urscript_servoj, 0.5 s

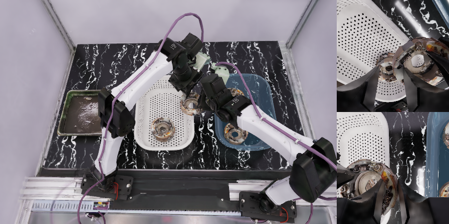R joints 44 88 69 -24 17 36, 323 -36 185, 71 26 -65, 12 -96 -26, 24. L joints -36 121 126 -78 4 0, 345 42 202, 21 -23 -95, -60 -80 6, 41. Camera -161 -2 973, 47 10 -88, 13 -99 -4
servoj([0.7601, 1.5377, 1.1980, -0.4168, 0.3002, 0.6322]) # right
rq_move(184) # right
servoj([-0.6323, 2.1100, 2.2063, -1.3582, 0.0638, -0.0015]) # left
rq_move(133) # left

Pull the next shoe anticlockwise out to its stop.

servoj([0.8345, 1.5686, 1.2871, -0.4656, 0.5447, 0.8581]) # right
rq_move(255) # right
servoj([-0.5909, 2.0445, 2.2080, -1.3879, 0.0406, -0.2436]) # left
